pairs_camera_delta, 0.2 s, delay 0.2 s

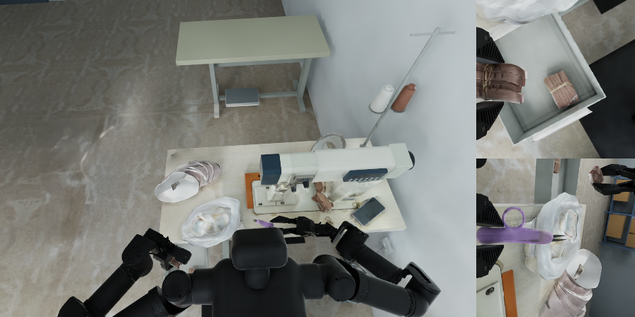R 162 308 1211, -86 8 50, 12 -93 35, 24. L -283 443 1152, 2 53 85, -44 76 -47, 48. Camera 1262, -3 -55 -84

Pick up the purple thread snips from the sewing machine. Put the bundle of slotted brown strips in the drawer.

R: position x=-92 y=+3 z=-2 rotation rx=-0.1 ry=-1.8 rz=-1.7 grip=-24 | L: position x=-6 y=+63 z=+37 rotation rx=-1.8 ry=-15.0 rz=-23.7 grip=-43
